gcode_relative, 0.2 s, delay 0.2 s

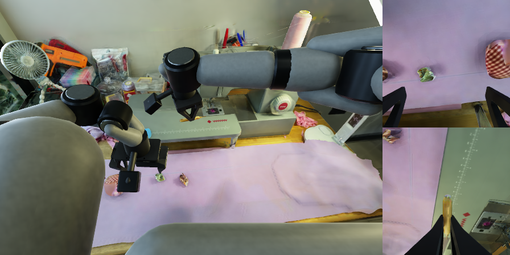R 474 60 169, 5 -18 -98, 96 28 0, 7. L 344 190 94, -1 3 -100, 1 100 3, 89. Base. Camera 65 60 545, 70 0 -72, 0 -100 0

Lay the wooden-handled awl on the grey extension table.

T1 G91 G1 X0.0 Y0.0 Z0.0 A0.0 B0.0 C0.0 S0.0
M100 (base) 6.1 7.3 -0.3
